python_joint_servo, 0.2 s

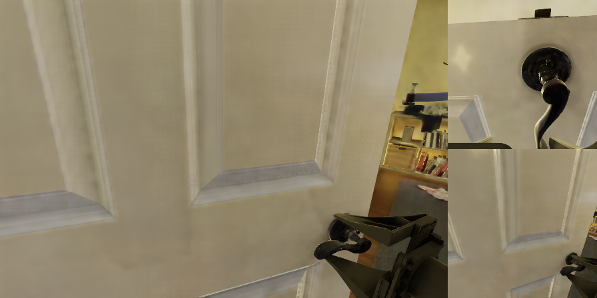R joints 47 115 38 81 70 90, 390 211 155, 92 -38 2, 5 5 -100, 74. Camera 337 542 393, 63 -72 -30, -76 -66 0
arm.servo_j([0.826, 2.007, 0.666, 1.414, 1.216, 1.563])
arm.gripper.move(0.074)

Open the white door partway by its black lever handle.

arm.servo_j([0.939, 2.012, 0.617, 1.366, 1.339, 1.577])
